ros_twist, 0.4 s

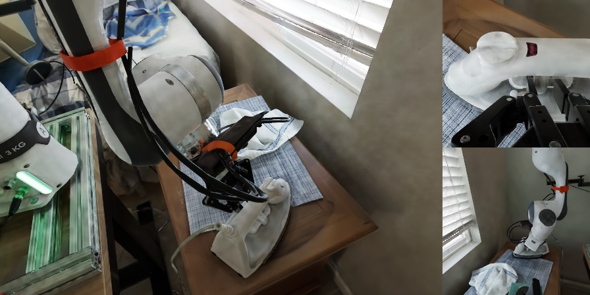R 377 -254 74, 27 -54 -80, -88 -47 1, 26. Camera 273 -488 551, 19 65 -74, 91 -40 -12

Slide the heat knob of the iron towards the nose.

twist: {linear: {x: 0.000, y: -0.001, z: 0.000}, angular: {x: 0.00, y: 0.00, z: 0.00}}
gripper: {position: 0.026}
